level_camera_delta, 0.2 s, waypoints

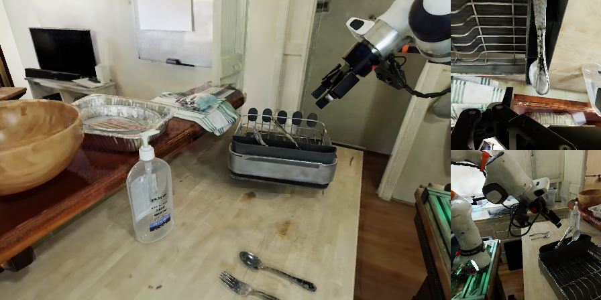R 242 194 663, -60 79 10, -17 -1 -98, 85. Camera 480, 1 46 89, 100 -3 0

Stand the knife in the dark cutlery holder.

done
